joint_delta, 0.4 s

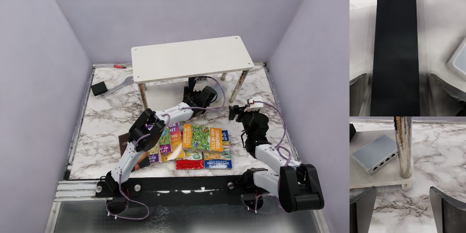R joints 3 64 16 42 0 0, 345 -282 146, 99 7 -12, 7 -100 0, 78. L joints -50 132 102 -8 -43 -26, 453 -78 87, 89 -2 -46, -4 -100 -4, 86. Camera -146 52 945, 49 -2 -87, -3 -100 0

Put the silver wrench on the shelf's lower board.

R500500500500500500499 L438399384529438477501
